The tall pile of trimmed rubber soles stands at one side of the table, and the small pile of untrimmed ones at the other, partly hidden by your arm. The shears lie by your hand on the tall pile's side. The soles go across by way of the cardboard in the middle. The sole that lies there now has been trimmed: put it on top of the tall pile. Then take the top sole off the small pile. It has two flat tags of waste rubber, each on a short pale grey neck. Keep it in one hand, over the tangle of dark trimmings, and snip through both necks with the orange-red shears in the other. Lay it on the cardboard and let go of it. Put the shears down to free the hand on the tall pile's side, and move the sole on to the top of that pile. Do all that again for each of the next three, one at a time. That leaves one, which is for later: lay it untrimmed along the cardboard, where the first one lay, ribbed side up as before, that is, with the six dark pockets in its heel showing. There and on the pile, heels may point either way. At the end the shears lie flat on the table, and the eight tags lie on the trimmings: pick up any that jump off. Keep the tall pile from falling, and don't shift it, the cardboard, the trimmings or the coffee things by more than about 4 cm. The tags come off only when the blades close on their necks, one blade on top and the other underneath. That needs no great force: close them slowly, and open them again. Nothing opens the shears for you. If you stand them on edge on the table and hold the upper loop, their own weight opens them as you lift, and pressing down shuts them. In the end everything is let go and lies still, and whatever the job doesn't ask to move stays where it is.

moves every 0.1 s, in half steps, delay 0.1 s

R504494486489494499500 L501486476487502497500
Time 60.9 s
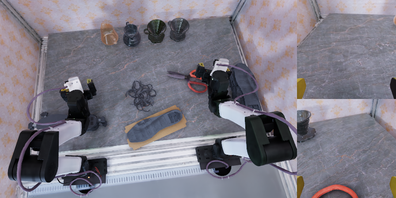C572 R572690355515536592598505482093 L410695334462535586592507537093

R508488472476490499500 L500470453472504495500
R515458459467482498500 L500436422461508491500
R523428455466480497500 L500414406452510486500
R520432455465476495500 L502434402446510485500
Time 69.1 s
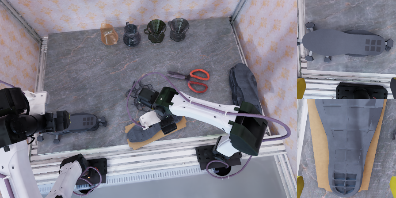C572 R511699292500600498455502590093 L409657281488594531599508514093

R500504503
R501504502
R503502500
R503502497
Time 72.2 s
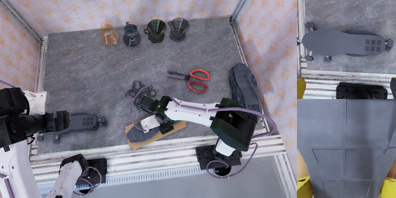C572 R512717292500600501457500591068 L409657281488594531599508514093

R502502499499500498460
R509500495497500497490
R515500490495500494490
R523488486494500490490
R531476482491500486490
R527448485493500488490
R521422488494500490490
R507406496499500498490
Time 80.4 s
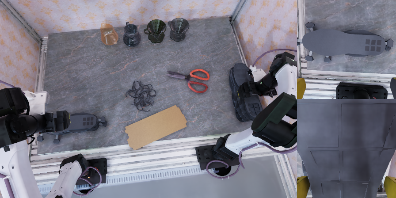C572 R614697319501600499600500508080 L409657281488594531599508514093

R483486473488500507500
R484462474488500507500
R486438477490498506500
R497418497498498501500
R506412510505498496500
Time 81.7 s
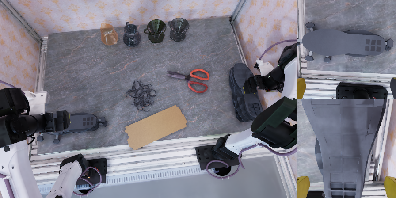C572 R615685320501600499600500507080 L409657281488594531599508514093

R499496498
hold
hold
hold
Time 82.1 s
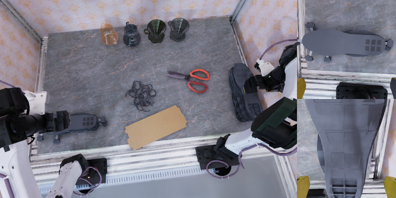C572 R614684319500600498600500507080 L409657281488594531599508514093

hold
R487502516511496504500 L495506504498490501500
R474502532522492508500 L490512506497480503500
R453506537530486511500 L492524509494466499500
R437510540536480512500 L493530514495456497500
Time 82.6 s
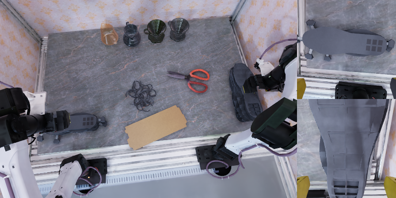C572 R613683320499600501600501508080 L409658281487595529598508519093

R428514539537476513500 L496536517495450494500
R429512543538474515500 L494536518495444494500
R430512548540474514500 L496536517496442493500
R430512548540474514500 L496536517496442493500
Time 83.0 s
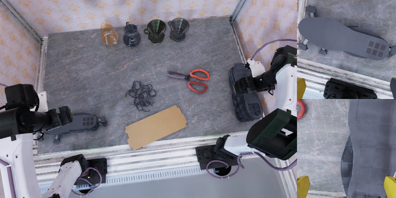C572 R603684322492599512598505517080 L409663282485596522593506537093

R430512550541474512500 L496536517495442491500
R431508555544474513500 L498536517494442492500
R432510556546474514460 L500538518495444491500
R432514559547474513460 L501538517495444491500
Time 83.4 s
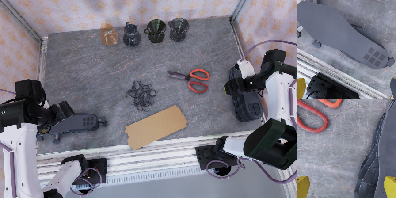C572 R591686326483595526595508531071 L408670284485598513578503563093

R431520558547472513466 L500538516498442491500
R428522557547472513486 L501538517497442490500
R428524555547474513492 L502540514498444488500
R427522553547474513500 L502540514498444488500
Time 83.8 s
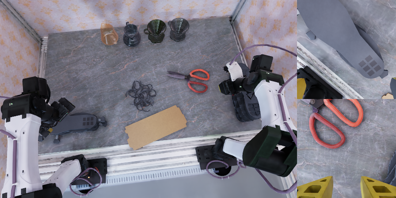C572 R581691329474589537590508543028 L408676286487599507559502581093

R427522550546476514500 L503540513498444486500
R427520550547476516500 L503540513498442486500
R426520546544478518500 L503542510499442483500
R428518545543478517500 L506540508499444483500
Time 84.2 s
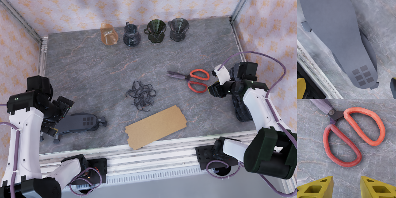C572 R570698332464582544583506556028 L407681288490599503536501593093

R446504542536484515500 L507528505498458486500
R453506537531488516500 L508524506497462487500
R458510530526490515500 L508522504497466487500
R456522519520488515500 L508526501495468488500
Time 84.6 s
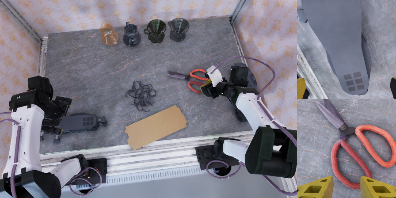C572 R562701335457575551578502563028 L407685290493600502516499599093

R459520516517490514500 L509524498495472488500
R470510517516492513500 L509516498495480491500
R472506516515494511500 L507514496495482491500
R473506512513494510500 L507514496495484491500
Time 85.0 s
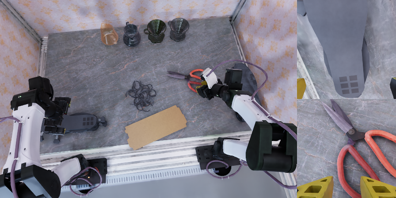C572 R558704335453572551575502566028 L407688290496600502505499600093

R472512507512492511500 L509516495495484491500
R474516506511492509500 L509516495494484492500
R474516506511492509500 L509514495492484491500
R474512506511494509500 L509514495492486491500
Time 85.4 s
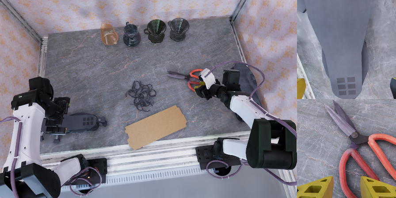C572 R556705336451570552574502567028 L407689290497600501499499600093

R478506508511494509500 L508512494494490492500
R482502507509496511500 L508508494496492493500
R487500506508496509500 L509506492495494494500
R487502503508498509500 L509506492495496494500
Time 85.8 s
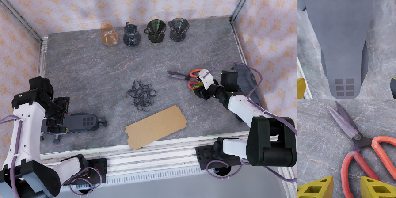C572 R555706336450569552573502568028 L407690291497600501495499600093

R487504503506498508500 L509506492495496494500
R487502503506498508500 L509504492495498494500
R490500506505498506500 L506504492495498494500
R492494509508498504500 L505502493495498497500
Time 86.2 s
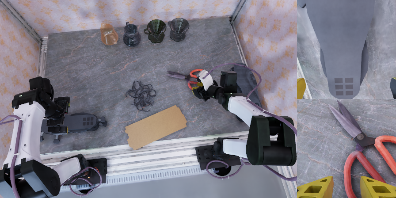C572 R554707335448568552573503569028 L408690291499600501494499600093

R496494508507498502500 L504502492
R498496507 L504500492
L504498492
L502498493
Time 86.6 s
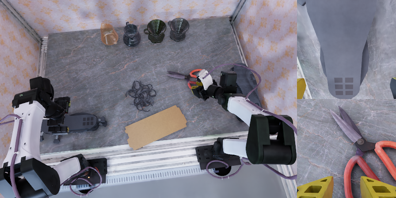C572 R553707336447566553572502569028 L408691291500600500492500600093

L502500493
hold
hold
hold
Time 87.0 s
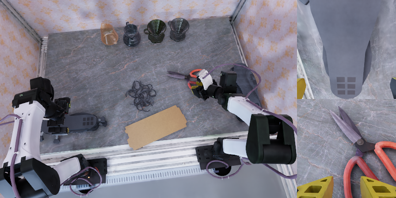C572 R553707337446565553572502569028 L408691290501600498492502600093

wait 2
R497504515509500498500 L495514512507502502500
R492508530517500499500 L491528523514502504500
R489530525513500500500 L494548521511502504500
R490546513507500499500 L492558522512500505500
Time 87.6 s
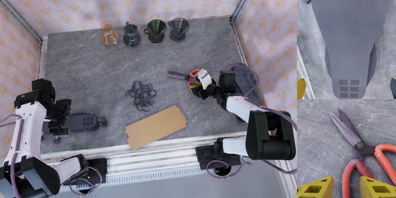C572 R552708338446564554571501570028 L408693289501600497492503600093

R497546505502502499500 L492554522511500504500
R501540504502504499500 L492550522511500504500
R504528505502504499500 L491540523511500504500
R506524501499504498500 L492534522511500504500
